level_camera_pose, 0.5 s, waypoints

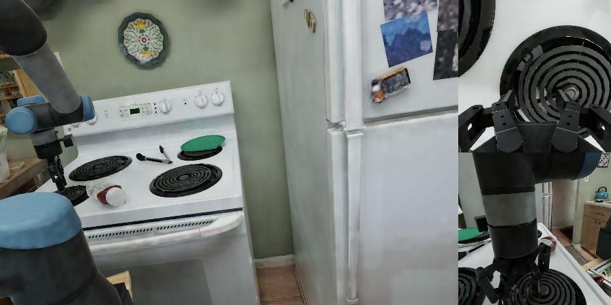R -635 387 930, 2 100 -4, 43 -5 -90, 54. Camera 420, -5 35 93, 99 14 0
R341597482502600496543495410054

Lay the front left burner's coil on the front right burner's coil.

R341600482502600495543495410054
